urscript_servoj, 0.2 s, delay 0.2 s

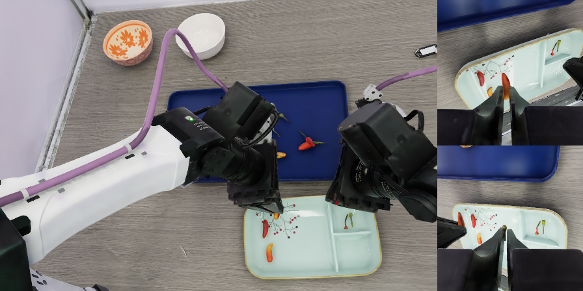R joints 45 87 52 -22 1 51, 232 -34 79, 40 38 -83, -1 -91 -42, 3. L joints -38 92 59 -37 12 -40, 216 59 70, 13 -37 -92, -3 -93 37, 8. Camera 0 0 704, 44 22 -87, 10 -97 -20
servoj([0.7831, 1.5098, 0.9038, -0.3822, 0.0164, 0.8861]) # right
rq_move(245) # right
servoj([-0.6668, 1.6097, 1.0265, -0.6407, 0.2152, -0.7015]) # left
rq_move(232) # left

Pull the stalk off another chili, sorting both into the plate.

servoj([0.8207, 1.5146, 0.8575, -0.4617, 0.0928, 0.8695]) # right
rq_move(255) # right
servoj([-0.7632, 1.5889, 0.9555, -0.6316, 0.0746, -0.8051]) # left
rq_move(241) # left
